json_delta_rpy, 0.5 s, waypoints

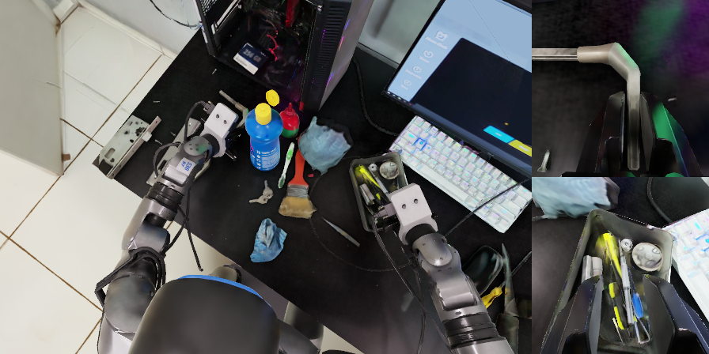R 294 -231 95, 71 32 -63, 55 -81 21, 27. L 418 108 13, 71 -38 -59, -48 -88 -2, 10. Camera 122 -30 753, 25 7 -97, 19 -98 -2

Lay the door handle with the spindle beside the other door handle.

{"right": {"position": {"x": 1.7, "y": 0.6, "z": 2.4}, "rotation": {"roll": 1.0, "pitch": -0.2, "yaw": -0.3}, "grip": 0.35}, "left": {"position": {"x": -0.3, "y": -2.5, "z": 0.1}, "rotation": {"roll": -0.3, "pitch": -0.5, "yaw": -0.7}, "grip": 0.00}}
